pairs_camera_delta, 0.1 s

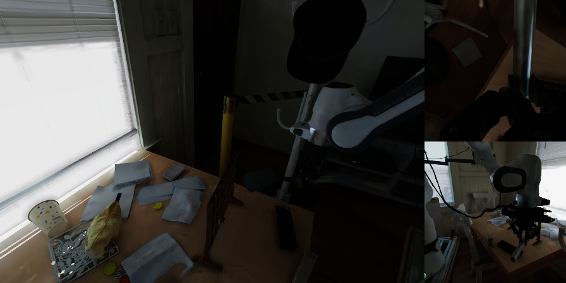R 334 136 746, -3 84 54, 6 54 -84, 20. Camera 642, 3 -85 -53

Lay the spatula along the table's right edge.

position x=+2 y=-9 z=+19 rotation rx=-1.3 ry=+11.2 rz=+6.5 grip=-20
